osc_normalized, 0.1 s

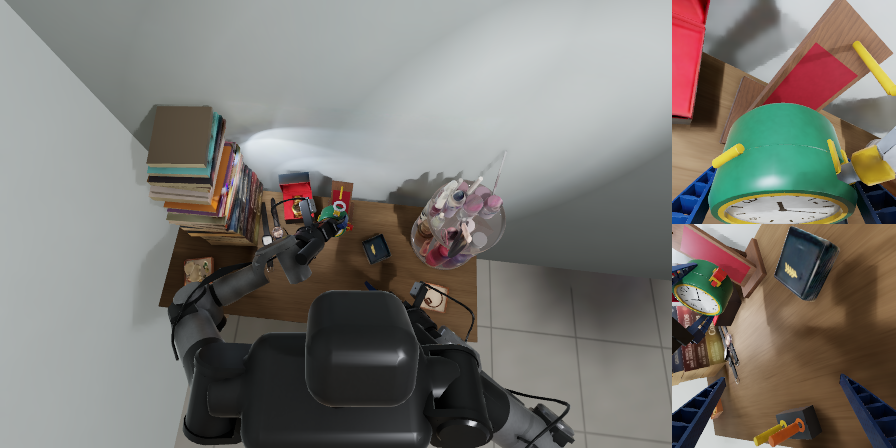R 226 -126 117, 62 47 -63, -33 -57 -75, 100. L 456 9 115, 63 -37 -68, 12 -82 57, 94. Camera 70 10 1239, 32 -1 -95, 1 -100 1

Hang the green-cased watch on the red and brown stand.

[0.000, 0.000, 0.000, 0.000, 0.000, 0.000, -1.00, 0.009, -0.018, -0.004, -0.063, -0.006, 0.075, -0.63]
